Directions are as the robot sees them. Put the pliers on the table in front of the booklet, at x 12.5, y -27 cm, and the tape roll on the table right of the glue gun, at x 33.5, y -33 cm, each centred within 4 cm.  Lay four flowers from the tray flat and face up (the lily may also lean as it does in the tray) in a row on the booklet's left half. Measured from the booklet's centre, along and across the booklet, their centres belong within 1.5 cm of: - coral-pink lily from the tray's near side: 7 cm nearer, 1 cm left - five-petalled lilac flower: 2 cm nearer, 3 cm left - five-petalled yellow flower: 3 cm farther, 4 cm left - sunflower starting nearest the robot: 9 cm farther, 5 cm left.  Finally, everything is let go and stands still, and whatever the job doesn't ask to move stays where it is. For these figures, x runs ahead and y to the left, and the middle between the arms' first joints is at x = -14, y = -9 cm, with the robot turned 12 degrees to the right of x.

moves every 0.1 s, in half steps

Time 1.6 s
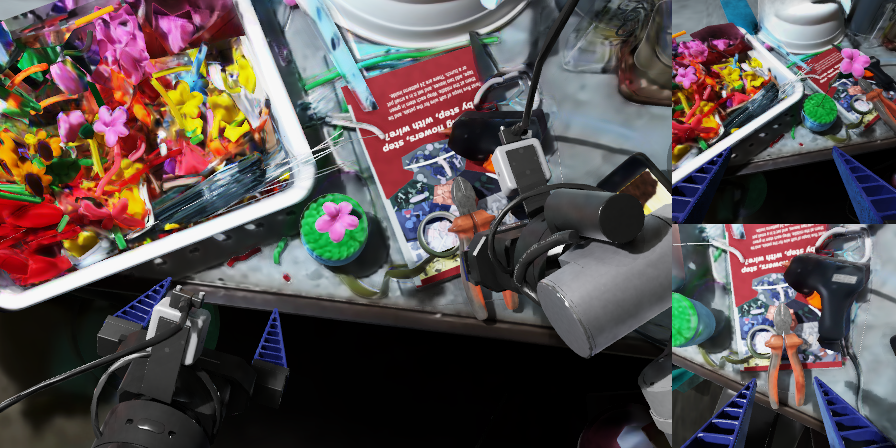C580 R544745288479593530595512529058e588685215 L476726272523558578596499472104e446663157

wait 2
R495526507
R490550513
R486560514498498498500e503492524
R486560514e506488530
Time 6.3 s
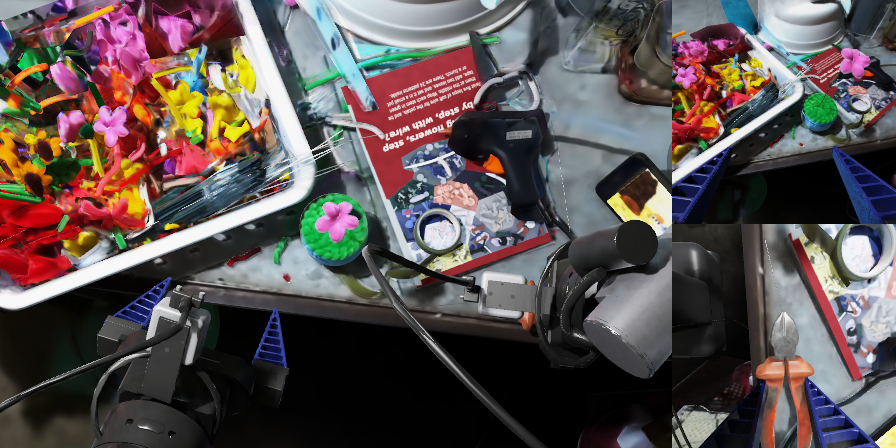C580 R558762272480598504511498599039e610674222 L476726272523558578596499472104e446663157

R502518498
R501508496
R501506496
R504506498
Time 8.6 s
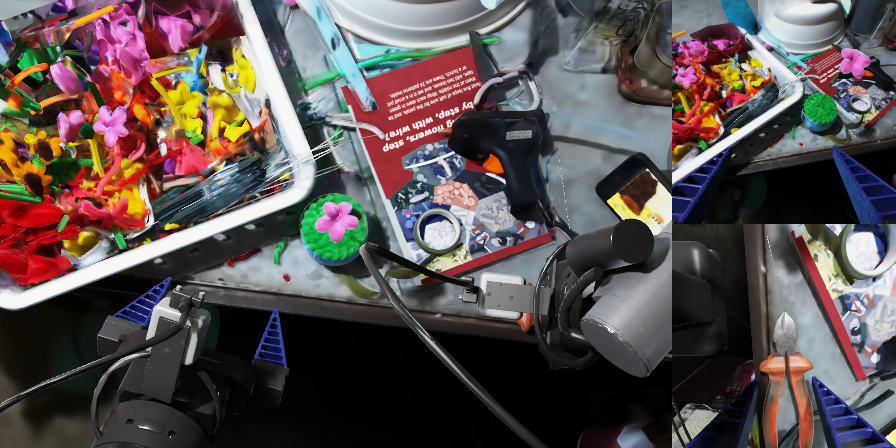C580 R558760272481598503511499599055e610674223 L476726272523558578596499472104e446663157

R487428510502510502500
R475426513504520503500
R460454519507536507500
R453486524509550509500
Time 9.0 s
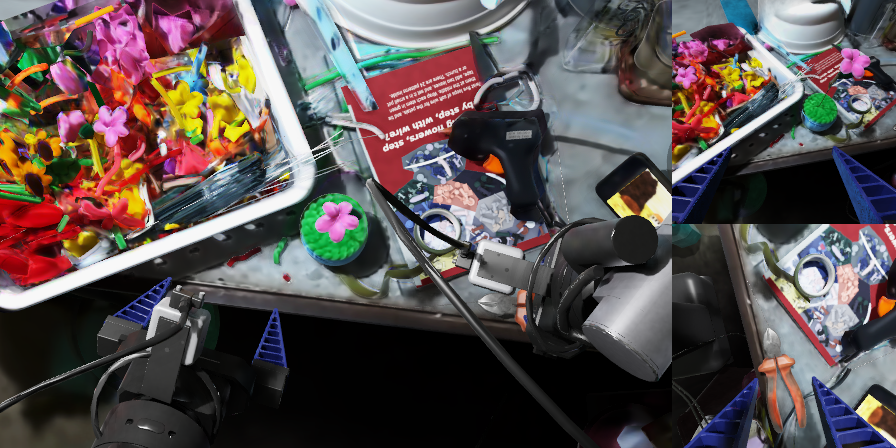C580 R552749276479597512533496594055e609674223 L476726272523558578596499472104e446663157

R446502519505552511500
R444502521505552511500
R444504523507554511500
R446506521507552511500
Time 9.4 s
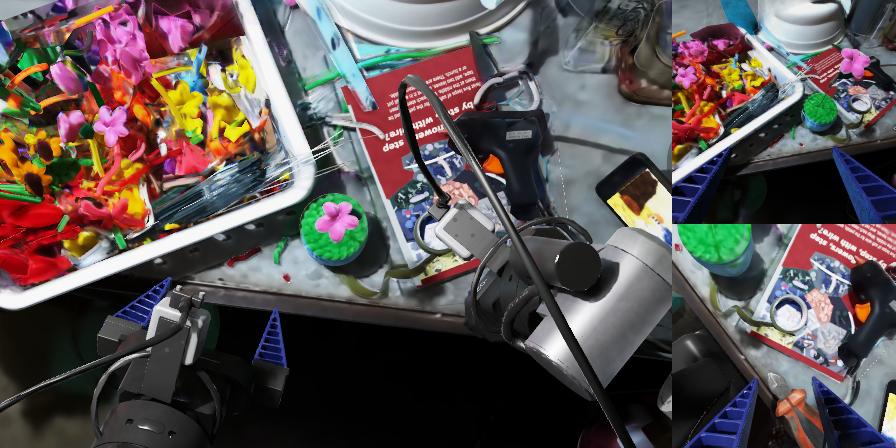C580 R541749281479594526568495573055e599680220 L476726272523558578596499472104e446663157

R446506521505552509500
R446506521505554509500
R448506519505552509500
R448508519505552509500
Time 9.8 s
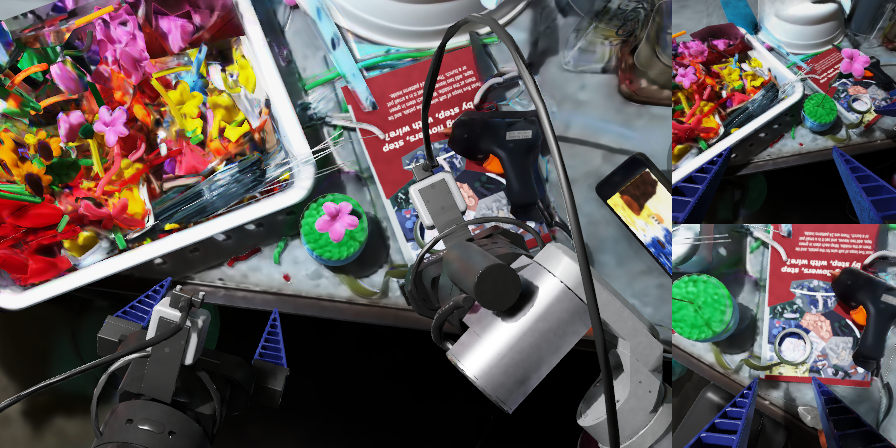C580 R530749286485591538592498539055e586685218 L476726272523558578596499472104e446663157

R469506510503530506500
R492506499500506502500e501498508
R504504500e513496510
hold
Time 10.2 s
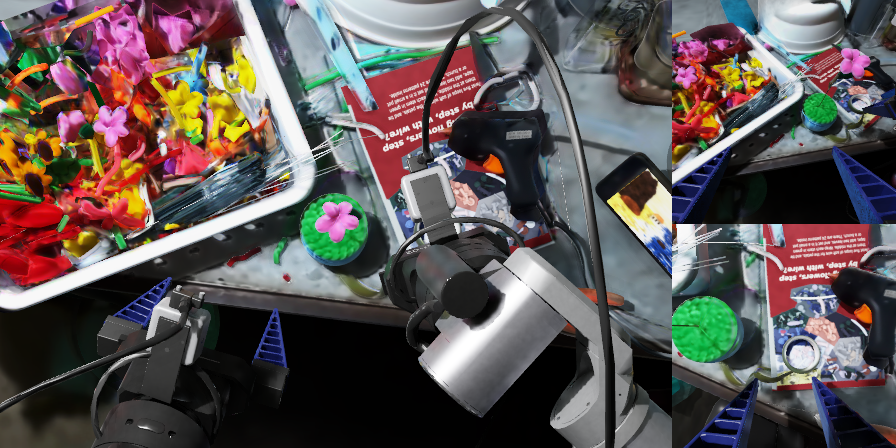C580 R527750287486590540595500532055e582685218 L476726272523558578596499472104e446663157

hold
hold
hold
R499522506500500500467
R496542515500500500467
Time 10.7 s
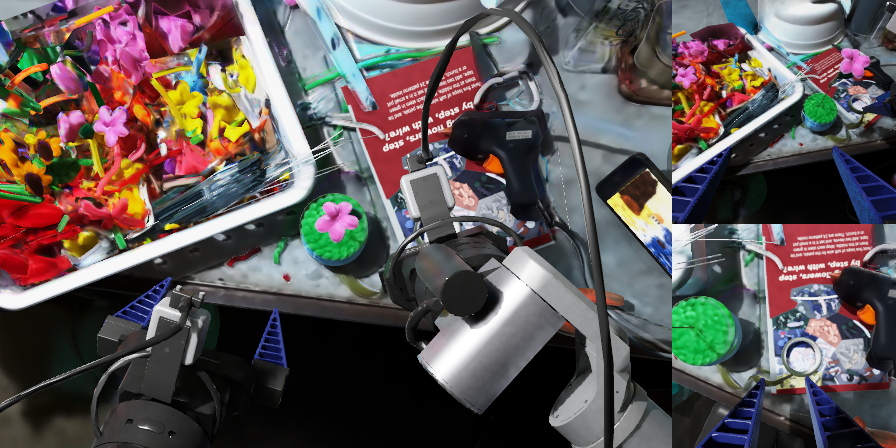C580 R527753288486590540595500532034e582685219 L476726272523558578596499472104e446663157

R494548519500500498481
R493546521e497486537
R494538517e505484538
R502530514
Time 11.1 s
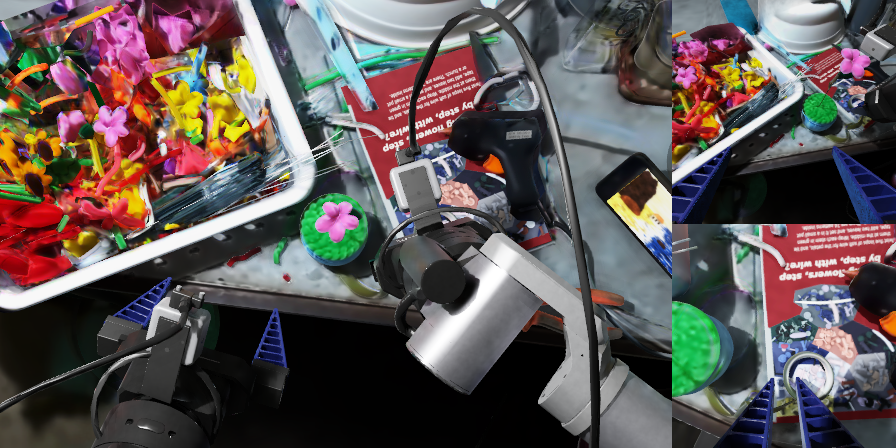C580 R525762292487590540595500532023e580683224 L476726272523558578596499472104e446663157

R501516506
hold
R496498500
R496498500
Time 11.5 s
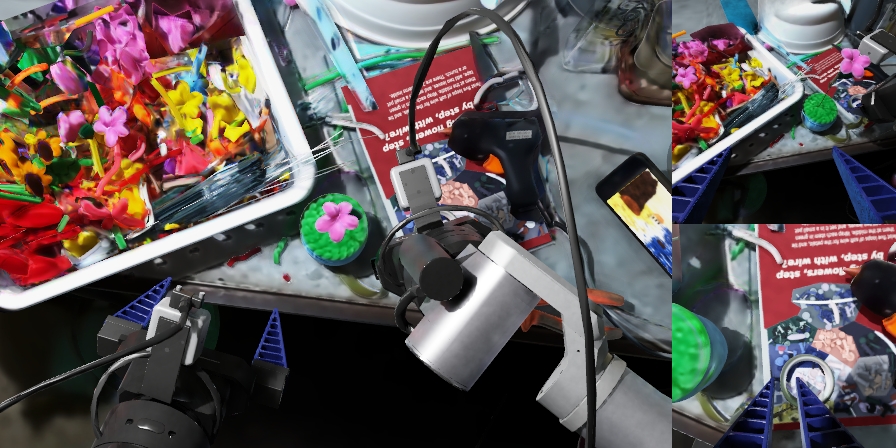C580 R526763292487591540595499532023e580683224 L476726272523558578596499472104e446663157

hold
hold
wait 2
R500500500500500500477
R500500500500500500477
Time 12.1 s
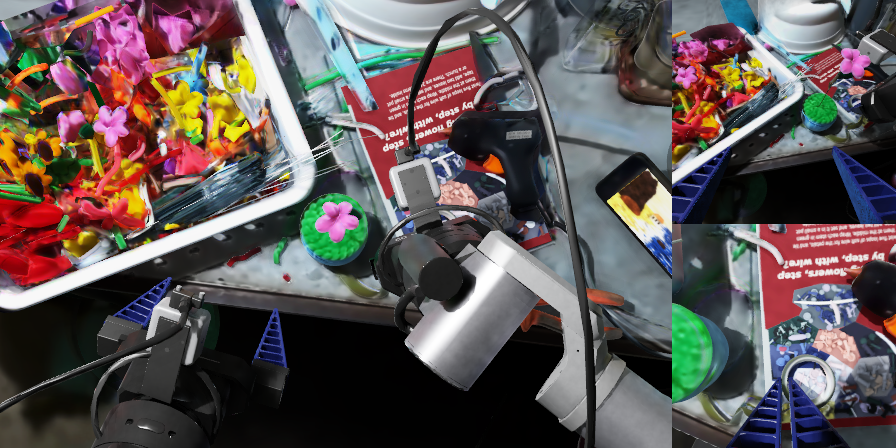C580 R525763292487591540595499532007e580683224 L476726272523558578596499472104e446663157

R500500500500500500491
hold
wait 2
R501448506
R500396512
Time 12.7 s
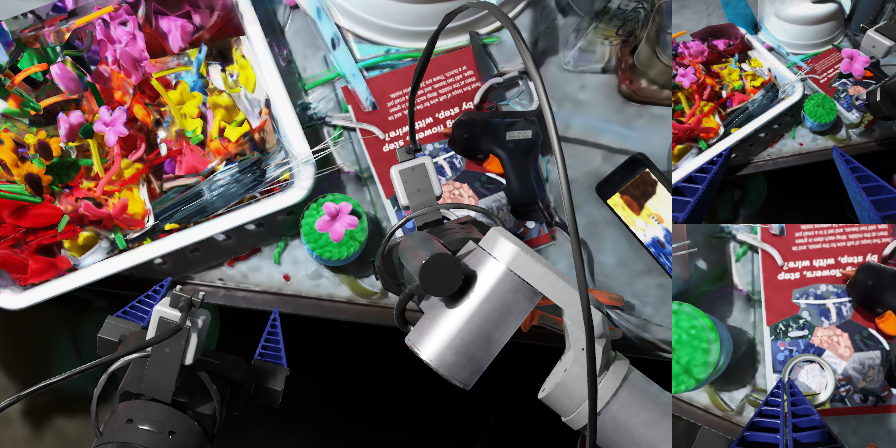C580 R525756292488591539595499532005e581682225 L476726272523558578596499472104e446663157

R496420519
R499476508e512492513
R506502499e509494507
R502498504
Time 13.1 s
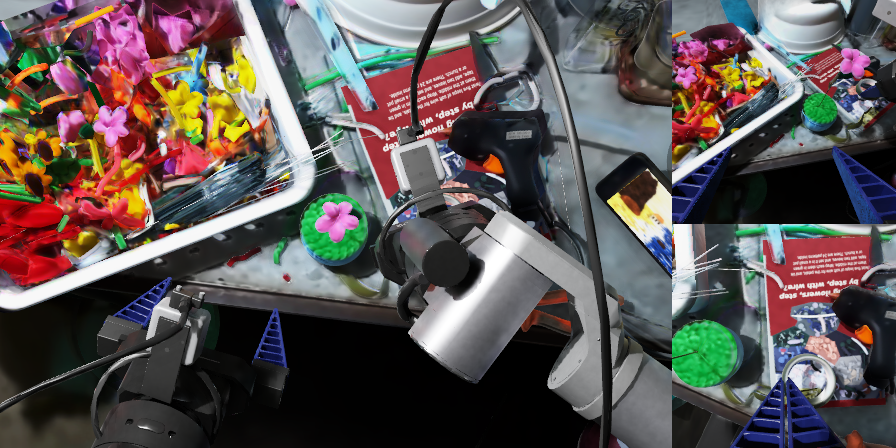C580 R525750293487591540595500532005e583681228 L476726272523558578596499472104e446663157

hold
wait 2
R524496517500504500496
R546494532500510500496
R577492553500516500496
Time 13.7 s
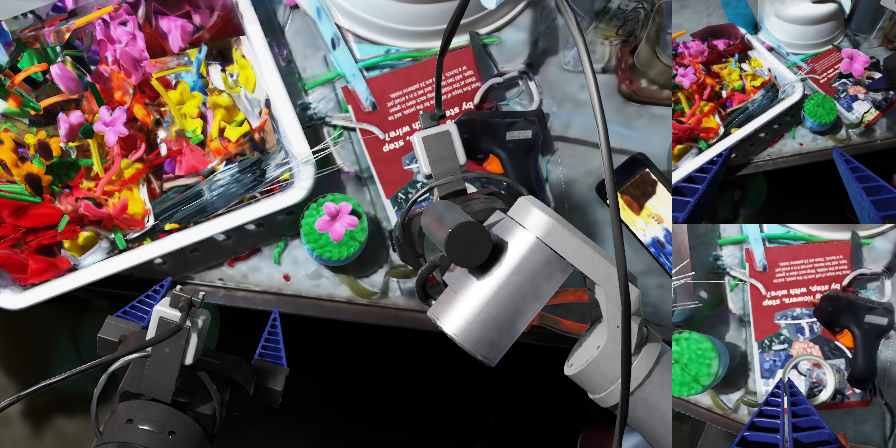C580 R531749298488591541596500528005e586679229 L476726272523558578596499472104e446663157

R593492563500518500496e544474527
R606494571500520500496e544470529
R602498572500518500496
R602504570500518500496
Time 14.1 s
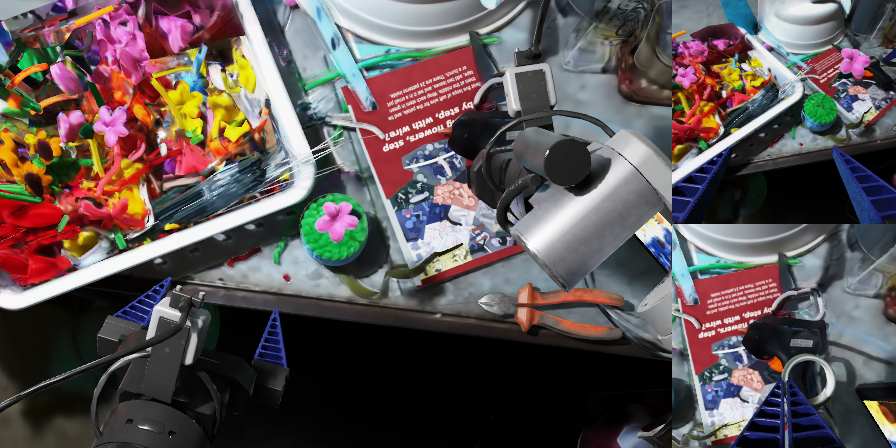C580 R552748312493591542599501515005e593674234 L476726272523558578596499472104e446663157

R603506570500516498496
R586534556500514498496
R564560542500512500496
R530568514498506500496
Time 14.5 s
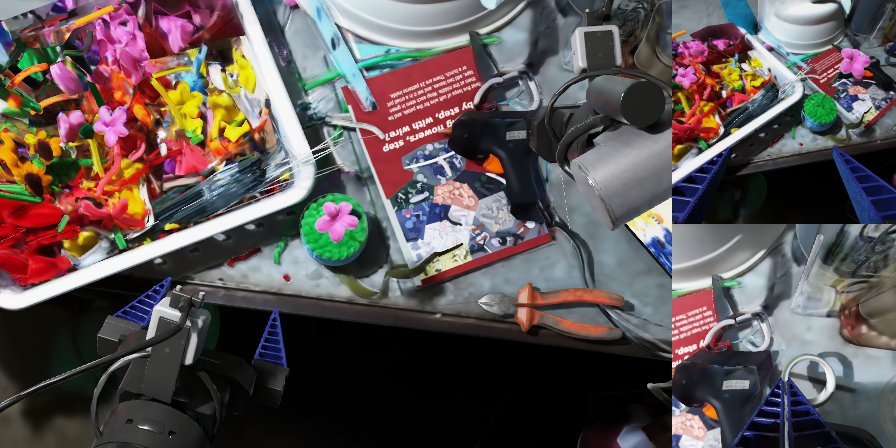C580 R567756323497590542600500507005e592671239 L476726272523558578596499472104e446663157

R512556502
R500542496
R502532498
R500516500
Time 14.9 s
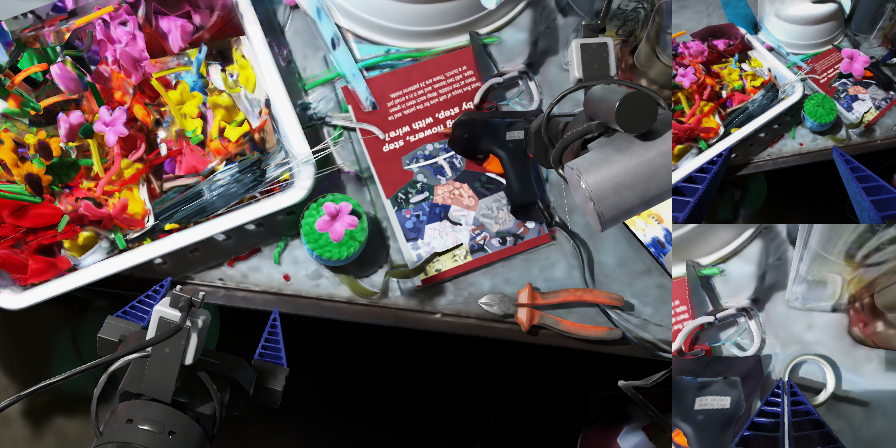C580 R568764323497591542600500506005e588671240 L476726272523558578596499472104e446663157

R500504498
hold
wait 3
R500500500500500500514
R500500500500500500514
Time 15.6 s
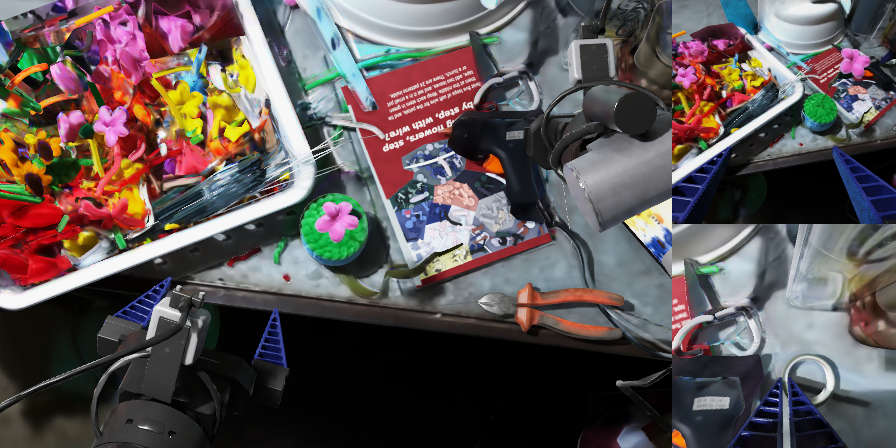C580 R567764323497591542600500506012e587671240 L476726272523558578596499472104e446663157

R500500500500500500510
hold
hold
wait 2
R501476496
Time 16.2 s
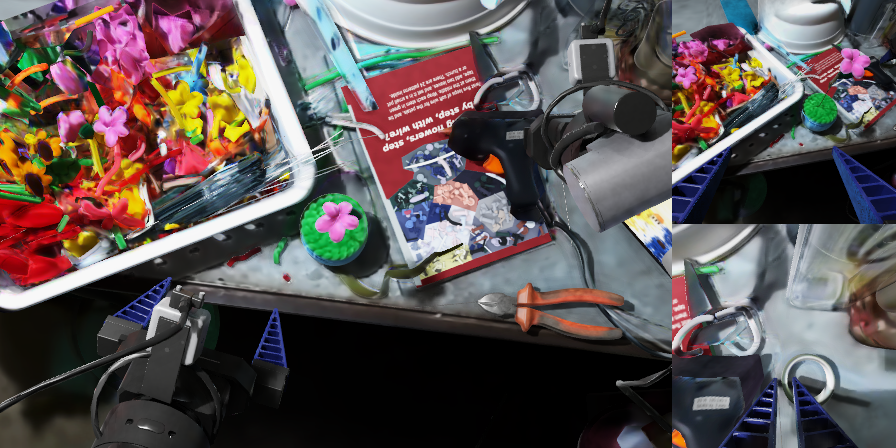C580 R567764322498591542600500506017e589671239 L476726272523558578596499472104e446663157

R501452490
R502422484
R501402474
R508408453508498501500
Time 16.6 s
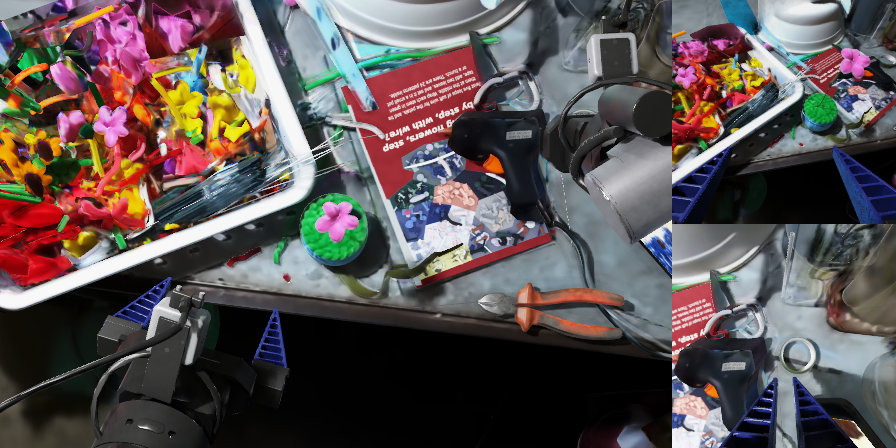C580 R569748317498590543600499506017e599672233 L476726272523558578596499472104e446663157

R511426430512498502500
R517444409512498500500
R517446409514498502500
R516450405512498502500
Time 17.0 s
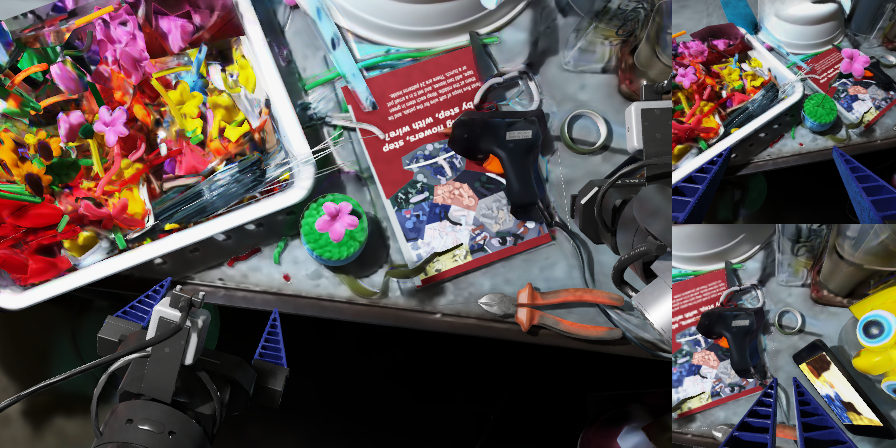C580 R573735299497586551600500506017e614674216 L476726272523558578596499472104e446663157

R519450407512500500500
R516456419512498500500
R513462430510498503500
R507478463e512496452
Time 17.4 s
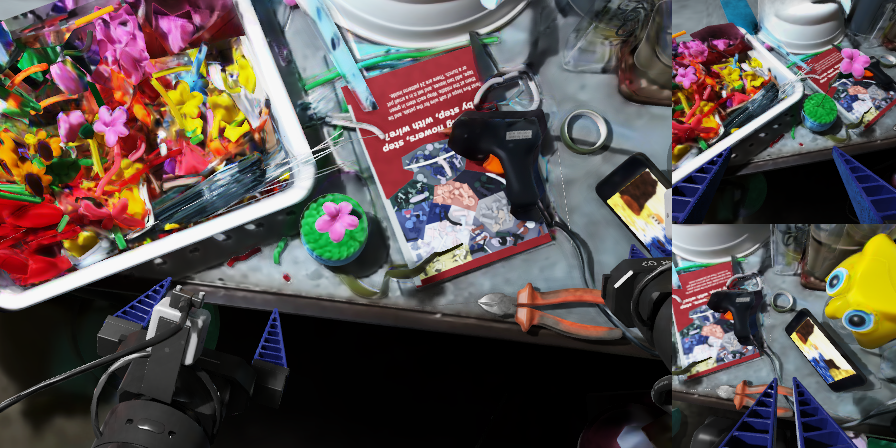C580 R576727284496582557600500507017e622671201 L476726272523558578596499472104e446663157

R501494490e496506482
hold
hold
hold
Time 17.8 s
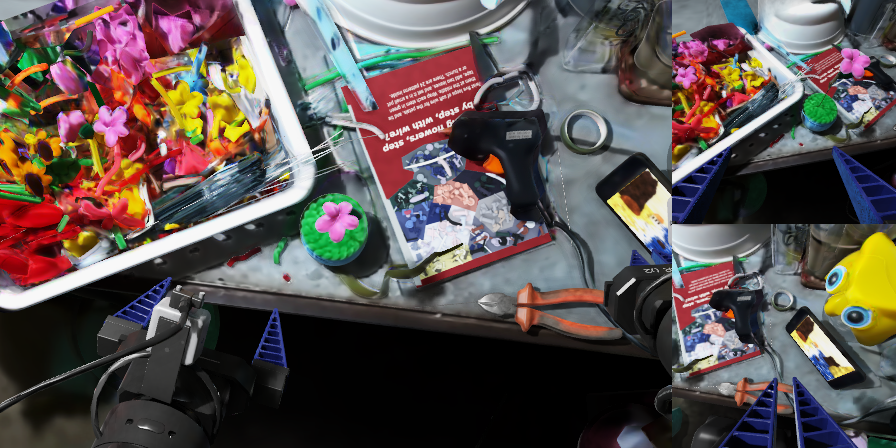C580 R576727283496582557600500506017e622672198 L476726272523558578596499472104e445663158

L477494511494504503460
L456486522487506506460
L426470539483510510469
L409464550479514511488
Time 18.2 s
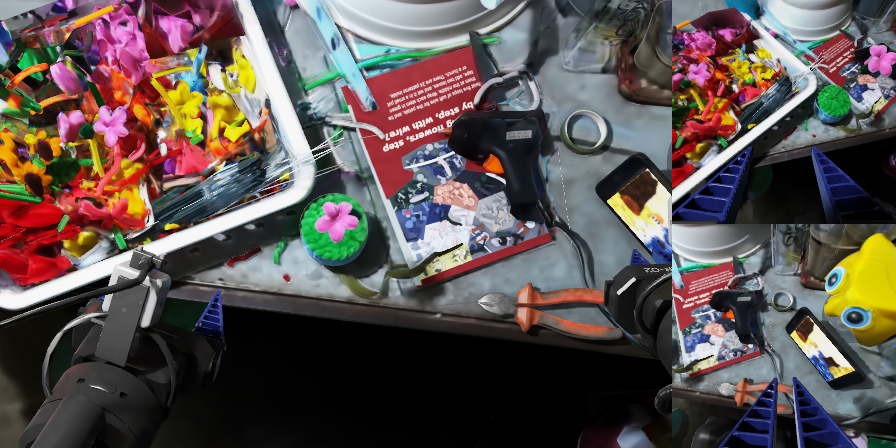C580 R576727283496582557600500506017e622672198 L466724276525569568594498467060e430661168

L398466557477514513500
L396474555475514513500
L394488556478514515500
L390498556480512515500
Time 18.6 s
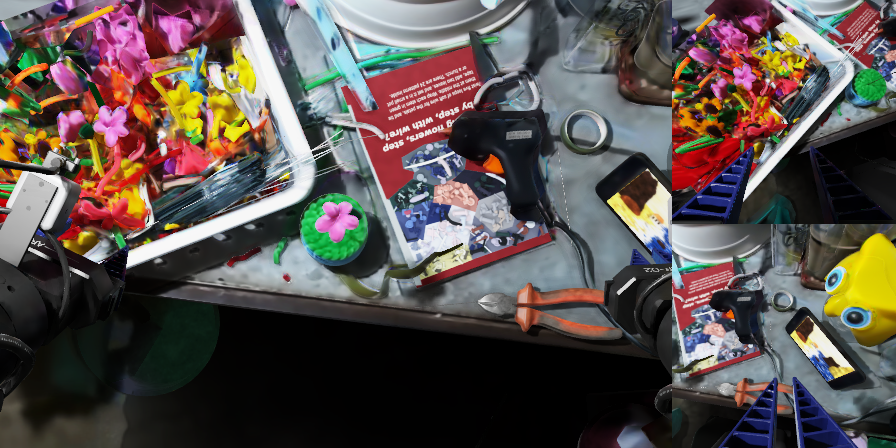C580 R576727283496582557600500506017e622672198 L445720287526582551590499456058e407650192

L394512552479510513500
L392520554480508515500
L409526544481506512500
L424524538485506508500
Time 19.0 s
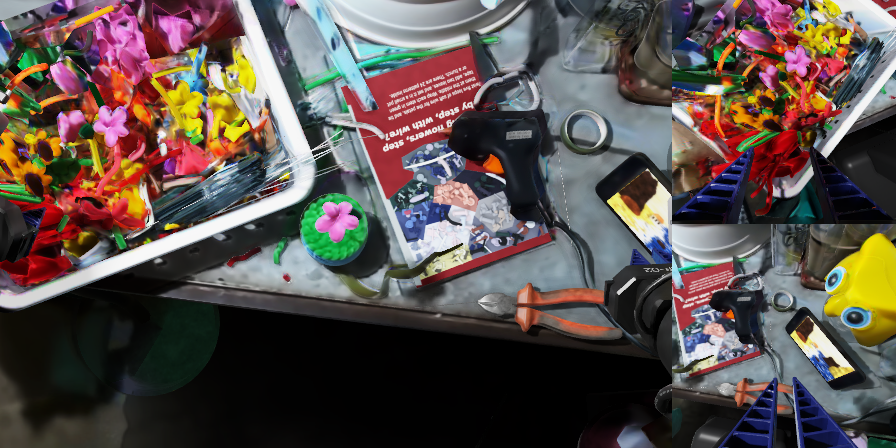C580 R576727283496582557600500506017e622672198 L426724296522590537586500450058e401643209

L458514519490502503500
L485502508
hold
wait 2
L505526509503500506500
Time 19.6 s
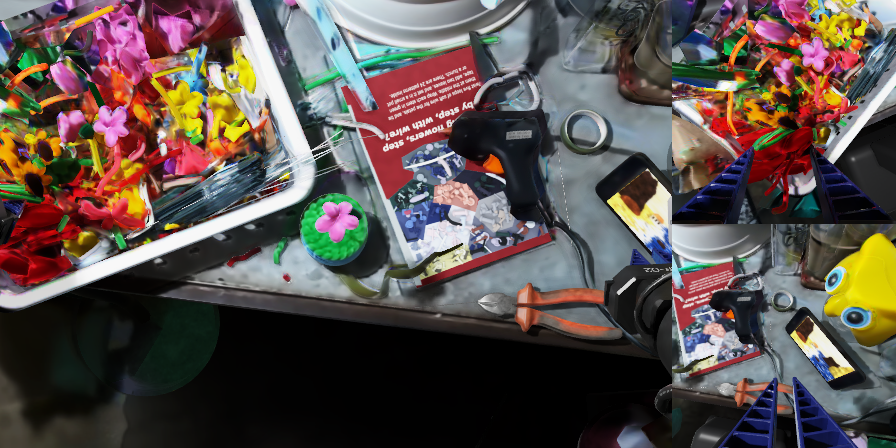C580 R576727283496582557600500506017e622672198 L422726298519591535587501450058e401644213

L508550519505500509500
L517560520
L515556522502500502500
L508544519
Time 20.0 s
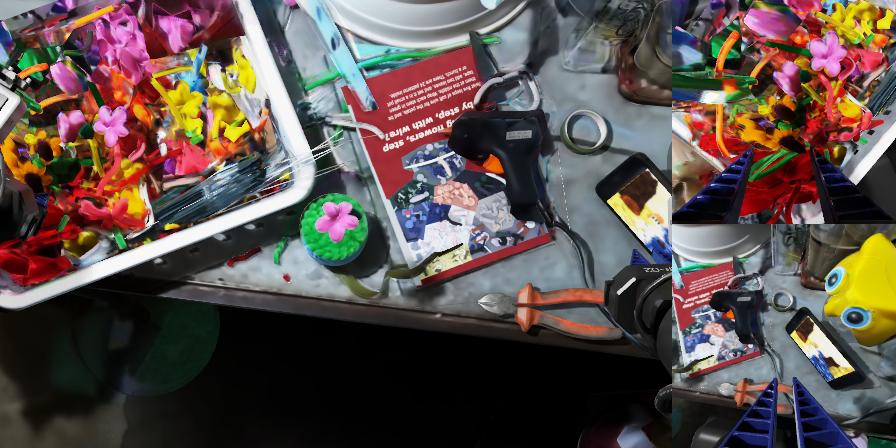C580 R576727283496582557600500506017e622672198 L424737302516591537586505450058e404651217

L508532513
L503514510
L502504504
hold
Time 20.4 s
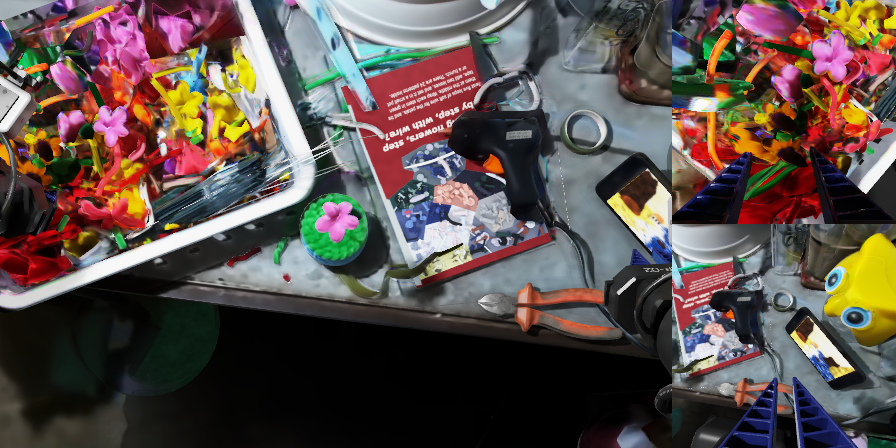C580 R576727283496582557600500506017e622672198 L425740304516591537586505450058e406653218

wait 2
L500500500500502500495
L500500500500500500495
L500500500500500500495
L500500500500502500495
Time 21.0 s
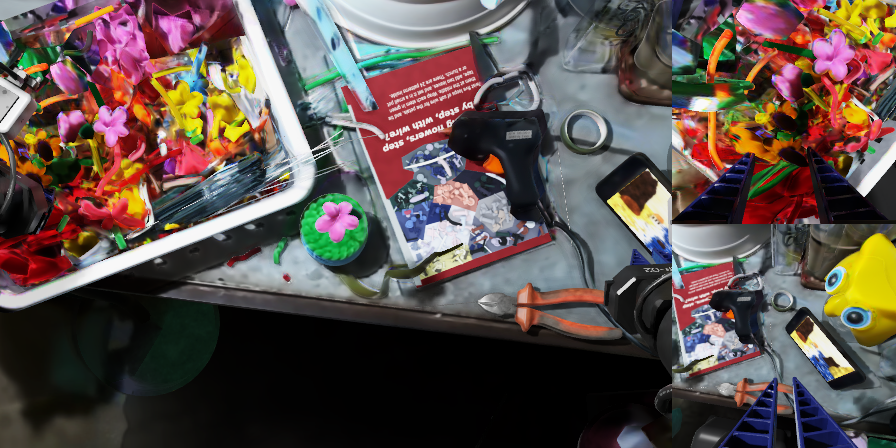C580 R576727283496582557600500506017e622672198 L425740304516591537586505450052e406653218

L500500500500500500495
L500500500500500500495
L500500500500500500495
L500500500500500500495
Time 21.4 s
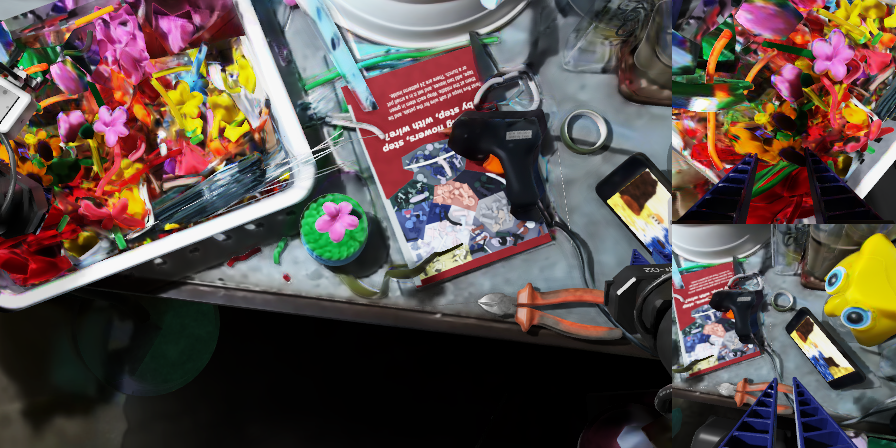C580 R576727283496582557600500506017e622672198 L425740304516591537586505450048e406653218

L500500500500500500495
L500500500500500500495
L505452495500500500508
L513404488
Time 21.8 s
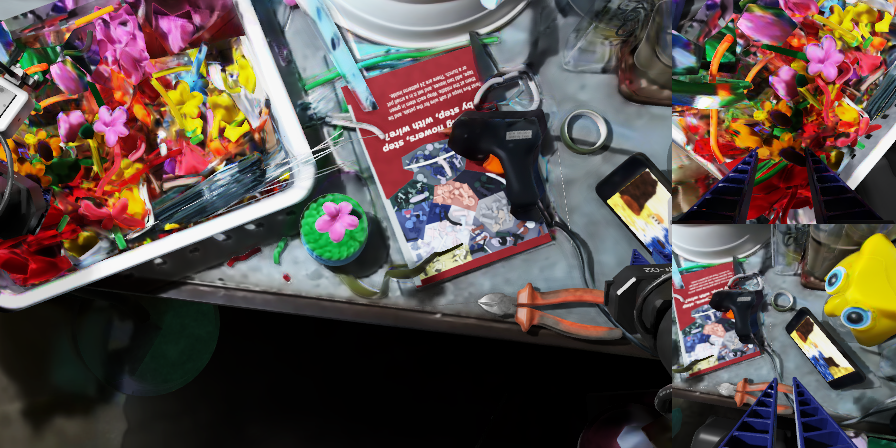C580 R576727283496582557600500506017e622672198 L426734303516591537587505450048e405651218

L508430497
L504482498
L500502496
hold
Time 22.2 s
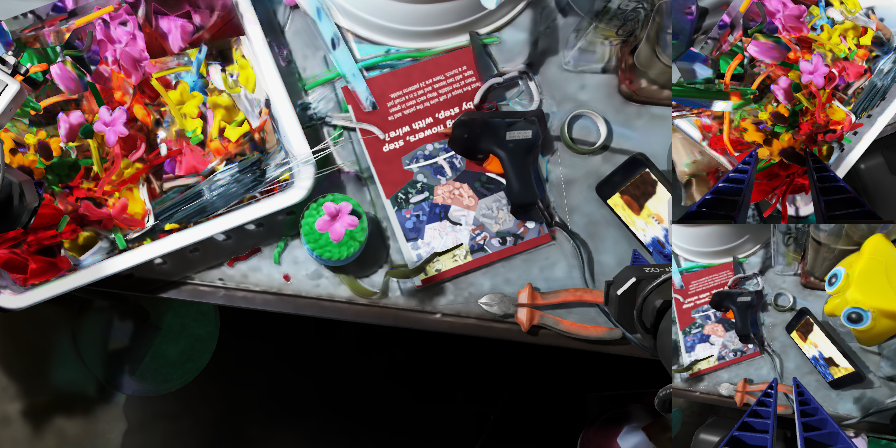C580 R576727283496582557600500506017e622672198 L427728303516591538586505449048e403647217

hold
L527502507
L554502515500496500500
L592498529502496500500
L613498536502496500500
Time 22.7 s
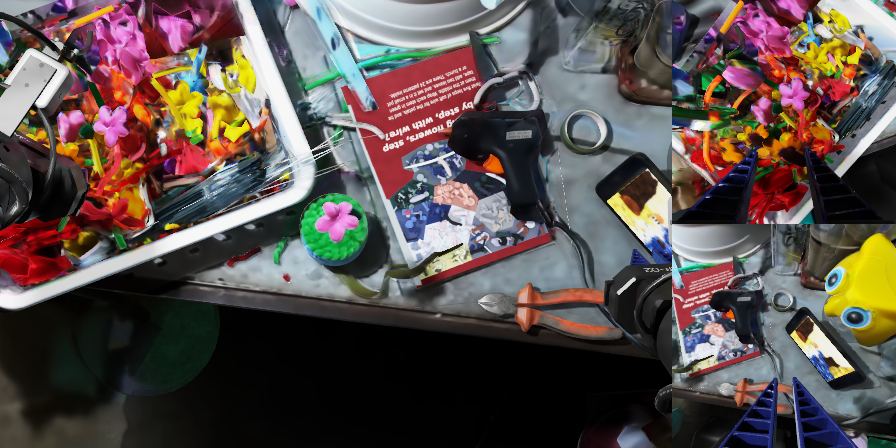C580 R576727283496582557600500506017e622672198 L439729307514591538588506453048e407652223

L626498541504498498500
L624498541504498498500
L624498539502498500500
L622496539502496500500
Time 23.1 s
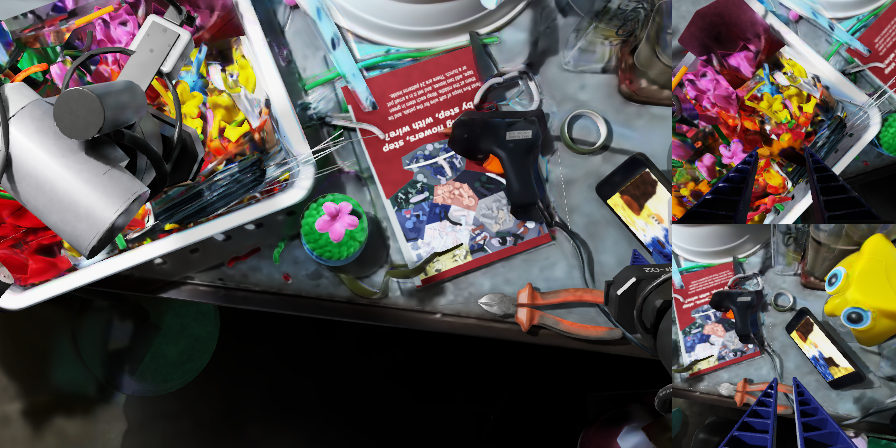C580 R576727283496582557600500506017e622672198 L465729315513591540590506457048e419663236

L620498539
L620500539502496500500
L618504540502494500500
L618506540502494500500
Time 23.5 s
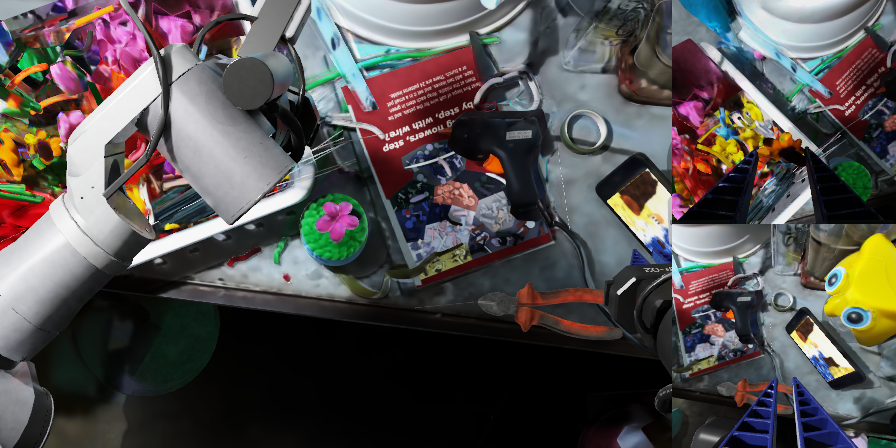C580 R576727283496582557600500506017e622672198 L490729323512590542592506461048e438670249

L614512542
L614516542500494500500
L600538538500492500500
L591558533500494502500
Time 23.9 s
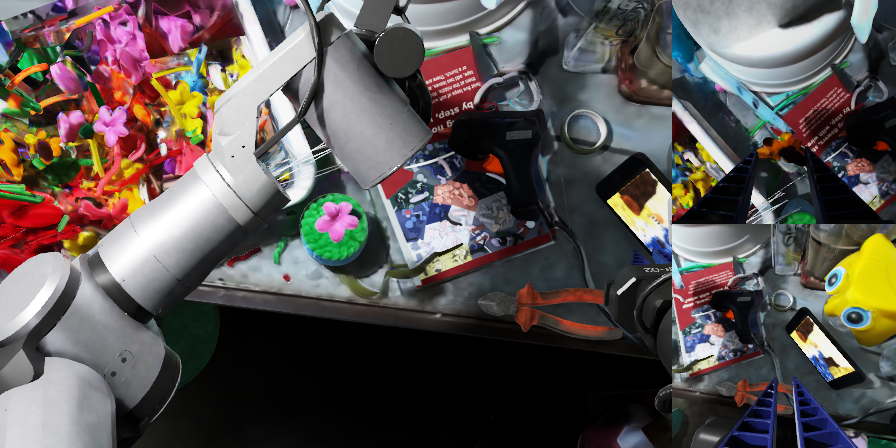C580 R576727283496582557600500506017e622672198 L513735331510590543593506465048e459671257

L544592513
L508612501
L483602492
L489576489
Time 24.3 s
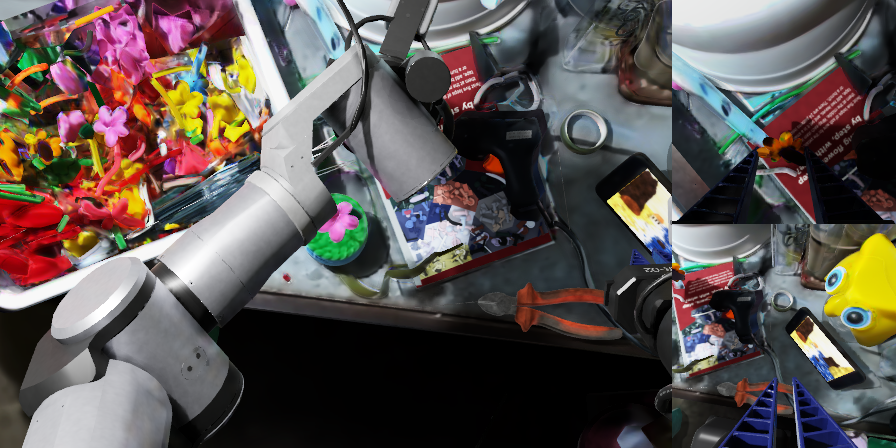C580 R576727283496582557600500506017e622672198 L516754332509590543594507466048e470673256

L491552495
L493540493e502496504
L496520497e497494506
L494502503
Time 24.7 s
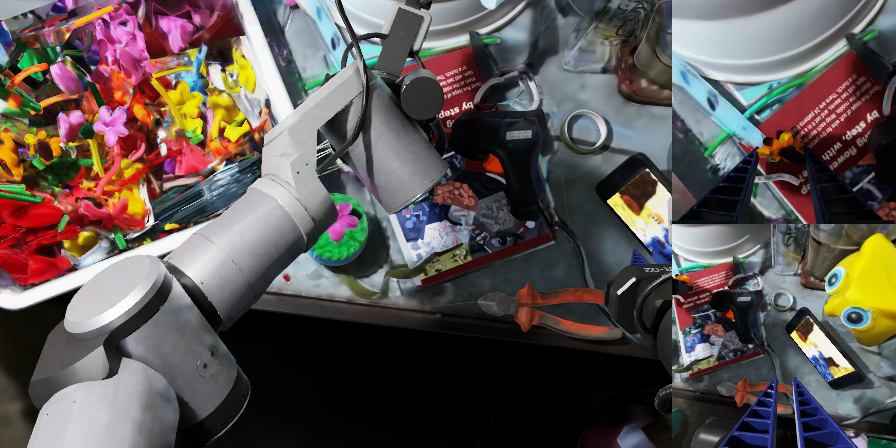C580 R576727283496582557600500506017e622672198 L516761331509590543594507466048e471672256

hold
hold
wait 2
L498498502502500500514
L500498500502500500507
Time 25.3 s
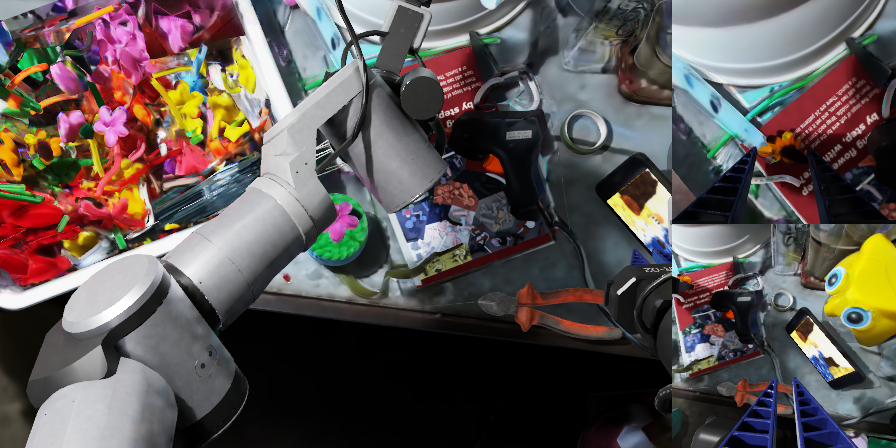C580 R576727283496582557600500506017e622672198 L516761332509590544594507466055e471672256

hold
hold
hold
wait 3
L500472502
